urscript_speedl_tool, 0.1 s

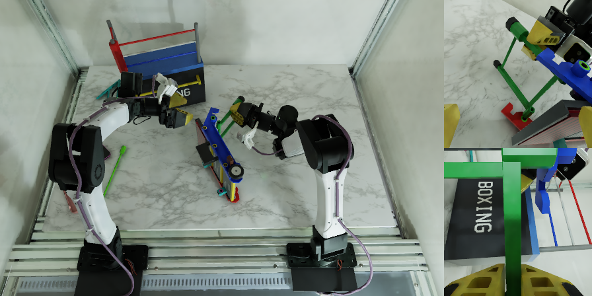R 41 802 606, -93 -7 36, 7 -100 -2, 10. L -109 775 591, 94 31 17, 28 -36 -89, 92. Camera 946, 0 87 50, 100 -1 0

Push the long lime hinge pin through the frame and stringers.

speedl(in_tool([0.002, 0.022, 0.012, 0.04, 0.00, -0.02]), a=5) # right
rq_move(255) # right
speedl(in_tool([0.000, 0.000, 0.000, 0.00, 0.00, 0.00]), a=5) # left
rq_move(0) # left
